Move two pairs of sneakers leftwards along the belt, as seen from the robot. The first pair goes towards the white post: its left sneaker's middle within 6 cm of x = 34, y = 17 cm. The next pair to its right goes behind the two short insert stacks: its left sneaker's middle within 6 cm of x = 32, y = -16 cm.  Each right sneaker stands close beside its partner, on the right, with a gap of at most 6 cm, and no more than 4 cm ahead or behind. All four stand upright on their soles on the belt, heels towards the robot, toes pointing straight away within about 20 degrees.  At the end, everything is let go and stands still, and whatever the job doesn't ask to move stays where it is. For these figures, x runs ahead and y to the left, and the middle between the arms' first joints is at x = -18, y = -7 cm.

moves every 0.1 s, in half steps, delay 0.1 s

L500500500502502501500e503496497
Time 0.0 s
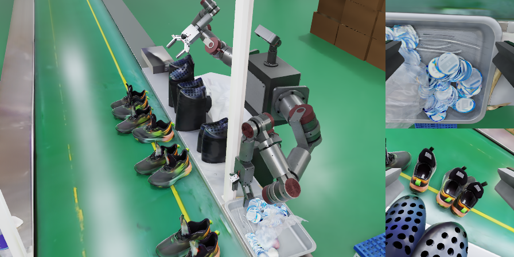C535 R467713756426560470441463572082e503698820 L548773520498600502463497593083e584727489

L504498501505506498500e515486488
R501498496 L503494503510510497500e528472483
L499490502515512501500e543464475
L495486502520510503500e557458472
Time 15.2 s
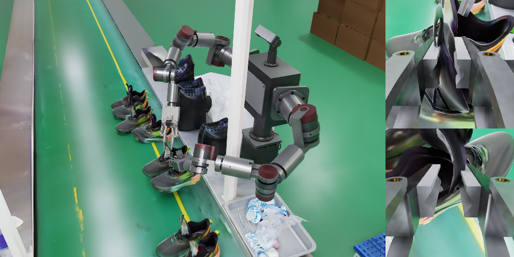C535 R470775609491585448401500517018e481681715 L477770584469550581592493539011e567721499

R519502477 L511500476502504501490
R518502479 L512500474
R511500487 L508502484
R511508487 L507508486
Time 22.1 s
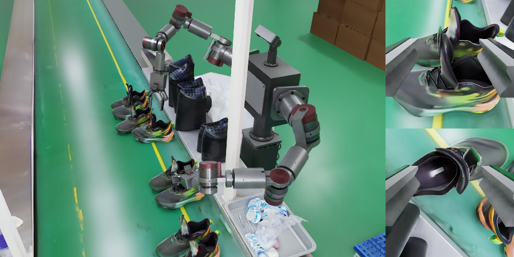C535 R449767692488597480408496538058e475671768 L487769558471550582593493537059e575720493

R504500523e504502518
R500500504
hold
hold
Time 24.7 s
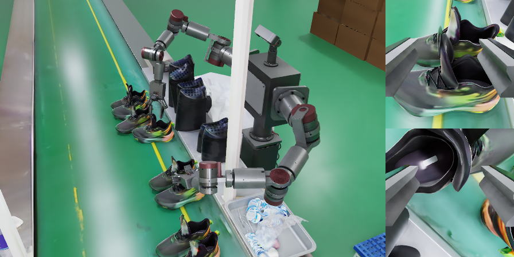C535 R447783695489598482408497540059e472677768 L487769558471550582593493537059e575720493

R501506498
R500504500
R498504499
R499506497
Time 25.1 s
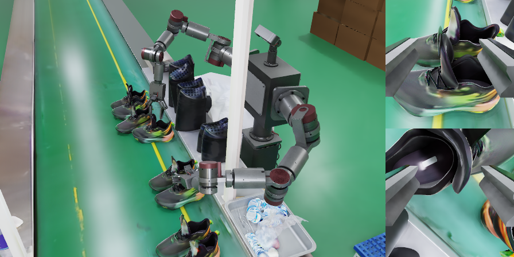C535 R447784694489598482408497540059e471678768 L487769558471550582593493537059e575720493

R499506497
R498504499
R498504499
R499504497
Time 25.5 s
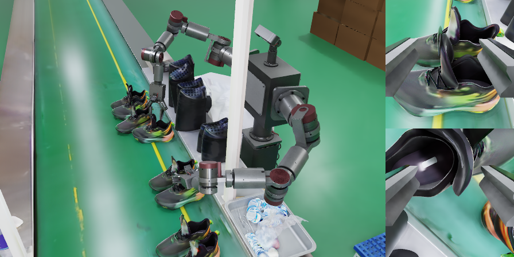C535 R447785694489598482408497540059e471678767 L487769558471550582593493537059e575720493

R500506500
R500504500
hold
hold
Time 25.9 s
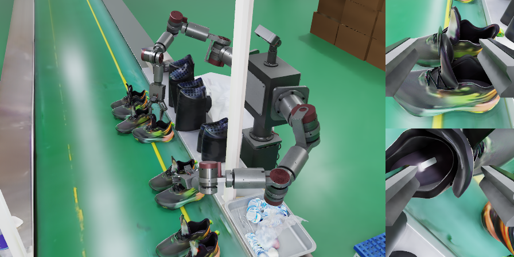C535 R446786694489598482408497540059e471679767 L487769558471550582593493537059e575720493

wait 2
R500502500500500500460
R500500500500500500460
R500500500500500500460
R500500500500500500472
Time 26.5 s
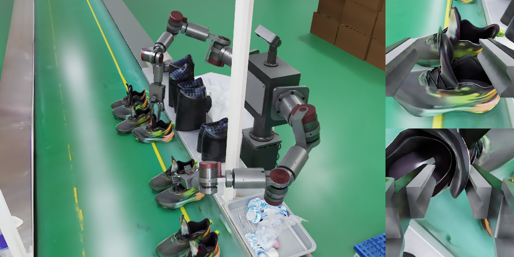C535 R446786694488598482408496540025e471679767 L487769558471550582593493537059e575720493

R500500500500500500480
R500500500500500500480
R500500500500500500480
R500488500
R501476498
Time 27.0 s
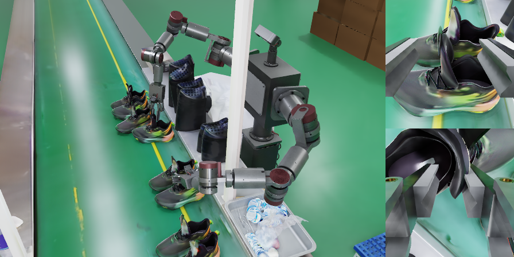C535 R446786694489598482408497540021e471679767 L487769558471550582593493537059e575720493

R498472499
R498470499
R499480497
R501480498
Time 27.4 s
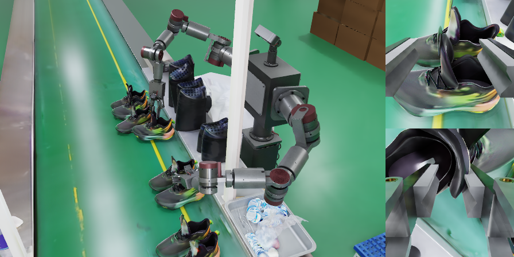C535 R446781694489598483408497540021e472677768 L487769558471550582593493537059e575720493

R500474500
R498470499
R498470499
R499480497
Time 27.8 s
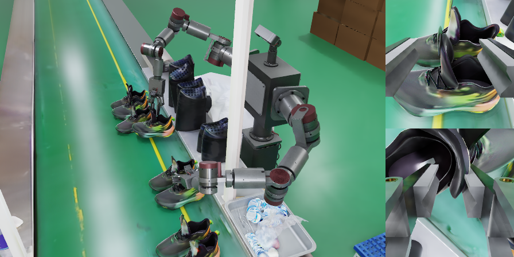C535 R446776694489598483408497540021e473675768 L487769558471550582593493537059e575720493

R501492498
hold
hold
hold
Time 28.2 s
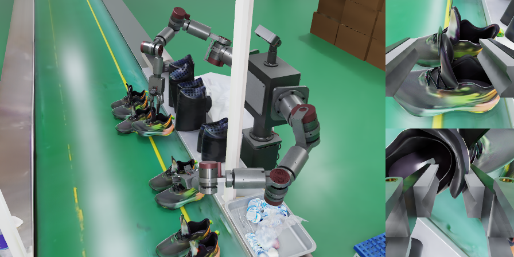C535 R446774694489598482408497540021e473674767 L487769558471550582593493537059e575720493

hold
R497500490500496500490e499500491
R496502464502490501490e496498460
R500504432504482500490e492498423
R508506398504474500490e494502389
R519510373504470500490e504508369
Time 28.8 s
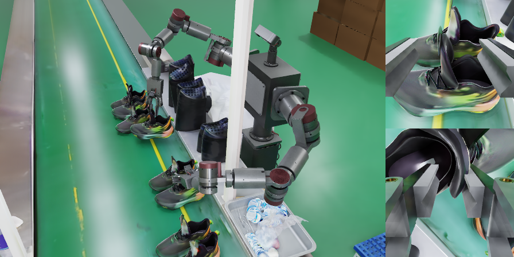C535 R445774684490598483405496530021e472674757 L487769558471550582593493537059e575720493

R538514356503466499490e513516360
R554516354498464499490e523522368
R559516368496468499490e530526385
R557514397498476499490e530524409
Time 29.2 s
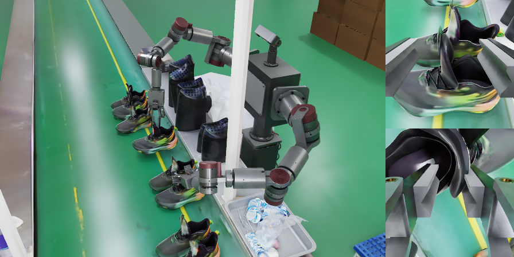C535 R452776655495598480400496506021e475677732 L487769558471550582593493537059e575720493

R541510436498486499490e521518444
R518506475501494498490e509508476
R504502495
hold
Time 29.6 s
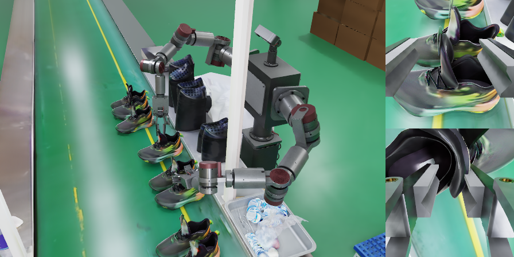C535 R459778643498598479400497497021e479680720 L487769558471550582593493537059e575720493

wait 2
R500506500
R500512500500498500490
R500514500
R500514500
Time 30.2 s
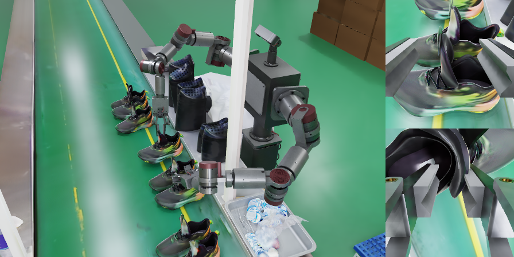C535 R459778644498598479400497496021e478681720 L487769558471550582593493537059e575720493

R500512500
R499512502
R500510500500498500490
R500508500
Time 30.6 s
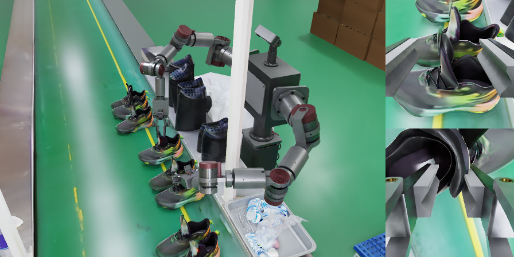C535 R459781644498598479400497496021e478682720 L487769558471550582593493537059e575720493

R500508500
R500508500
R500506500
R498506499
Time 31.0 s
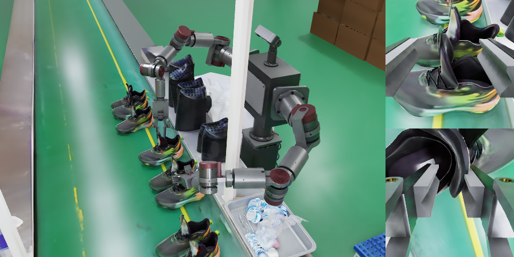C535 R459783643498598479400497495021e478683720 L487769558471550582593493537059e575720493

R500506500
R499506502
R497504501
R500504500
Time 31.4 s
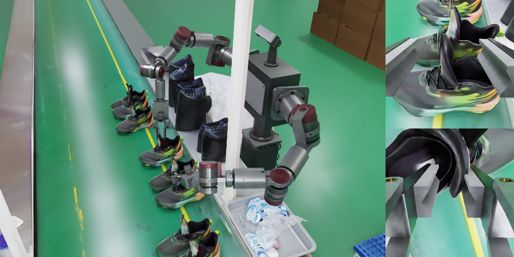C535 R459784644499598479400498495021e478684720 L487769558471550582593493537059e575720493

R500506500500498500490
R500506500
R500504500
R500504500
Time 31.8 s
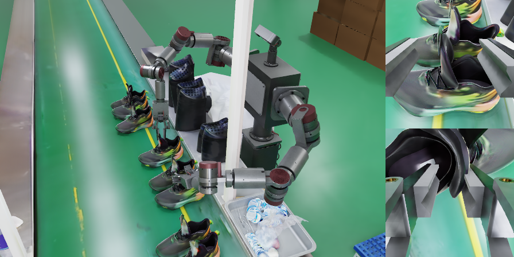C535 R459785644499598479400497494021e477684720 L487769558471550582593493537059e575720493

R500506500
R500504500
hold
hold
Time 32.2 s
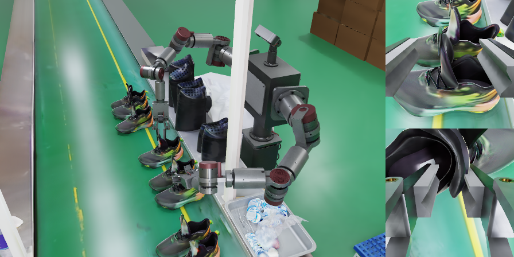C535 R459785643499598479400497494021e477684720 L487769558471550582593493537059e575720493

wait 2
R499490504500500500540
R500478506499500502540
R501472509499500502532
R499470508500500500513
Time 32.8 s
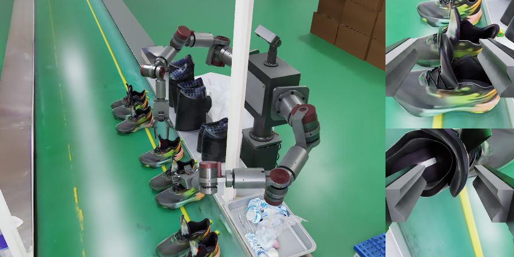C535 R459783644498598479400497494052e477683721 L487769558471550582593493537059e575720493

R497472508
R502476507
R499474508
R499472508
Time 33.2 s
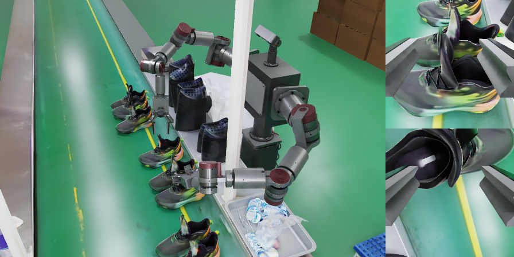C535 R459778646498598479400497494059e478679723 L487769558471550582593493537059e575720493

R499472508
R499472508
R499472508
R500476506
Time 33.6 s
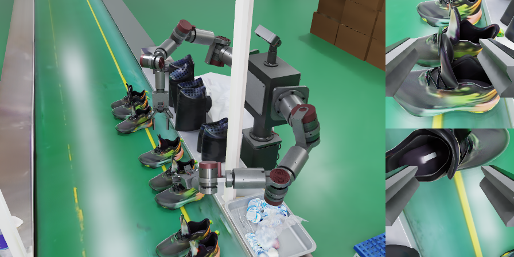C535 R458772648498598479400497494059e478676725 L487769558471550582593493537059e575720493

R501486503
R500496500
hold
hold
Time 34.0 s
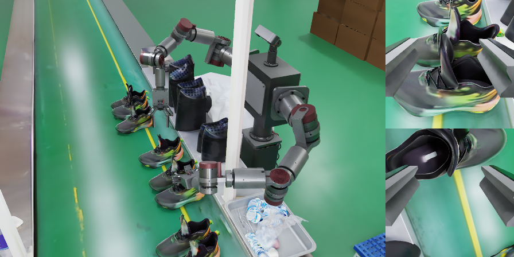C535 R458770648498598479400496494059e478675726 L487769558471550582593493537059e575720493

R490498509e495500509
R465494530498500499500e487502529
R431488560494502498500e475502557
R402484592492504497500e469506583
R387484620492506497500e469510601
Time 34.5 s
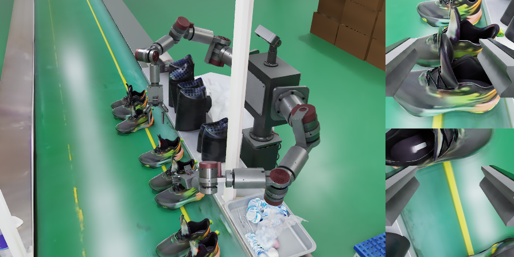C535 R449767657499597476400497493059e475675734 L487769558471550582593493537059e575720493

R382488646491508497500e472514616
R390494666488508498500e481518627
R405500676488508498500e493522629
R424504677490508498500e504524623
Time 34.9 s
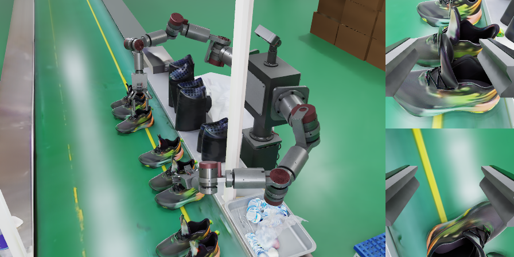C535 R426765687499595470400497494059e471678758 L487769558471550582593493537059e575720493

R443508666489510500500e513524614
R461510646491508501500e518520596
R478508611494506500500e517516568
R490506567496506500500e513510541
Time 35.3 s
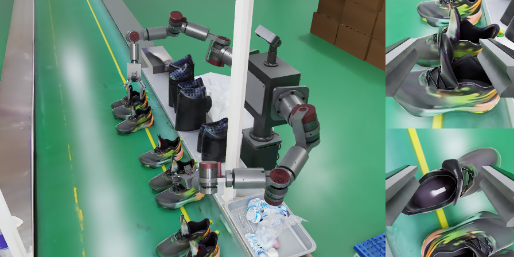C535 R415767720498593463400497498059e473682779 L487769558471550582593493537059e575720493

R497504526e506504517
R499502508
hold
hold
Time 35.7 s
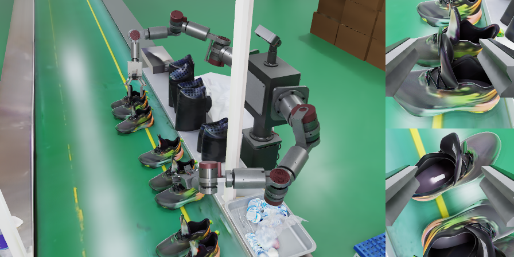C535 R415768726497593462400497500059e474683784 L487769558471550582593493537059e575720493

hold
R500512496
R499522491
R499528491
R499528491
R499526491501498498500
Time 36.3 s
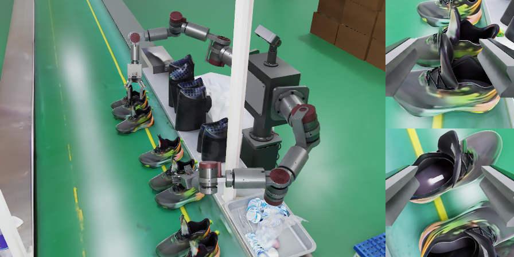C535 R414772725497593462400497501059e473685783 L487769558471550582593493537059e575720493

R500518494
R500518494
R500518494
R500518494
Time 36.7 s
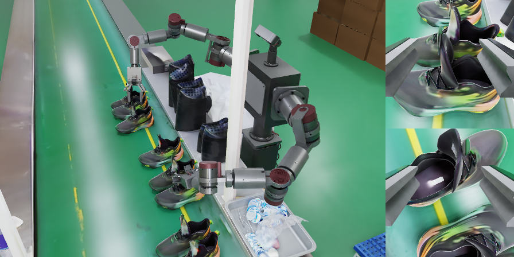C535 R414776723498593463400498500059e472686781 L487769558471550582593493537059e575720493

R500518494
R500516496
R501514496
R501512496
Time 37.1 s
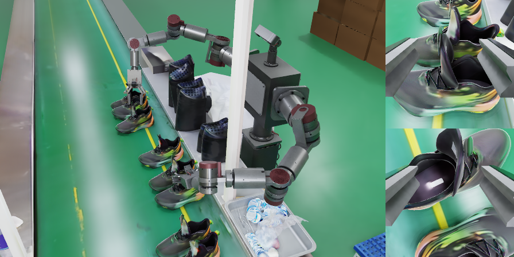C535 R414779722498593463400498500059e472688781 L487769558471550582593493537059e575720493

R500510496
R500510496
R501510496
R501508498
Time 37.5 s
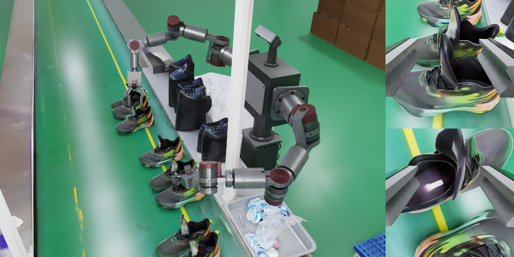C535 R414781721498593463400498500059e471689780 L487769558471550582593493537059e575720493

R499506497
R499506497
R501506498
R501506498
